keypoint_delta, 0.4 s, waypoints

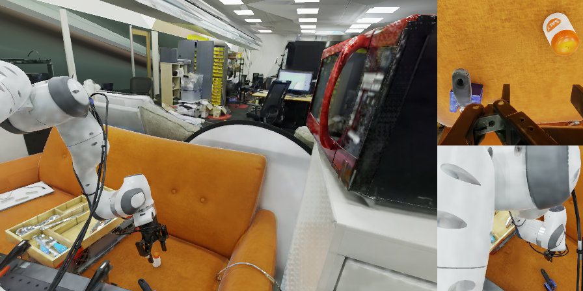R -205 747 667, 30 92 -26, 52 7 85, 68. Camera 838, 2 35 94, 100 -6 0

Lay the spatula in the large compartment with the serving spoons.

R539472417436510523448518503
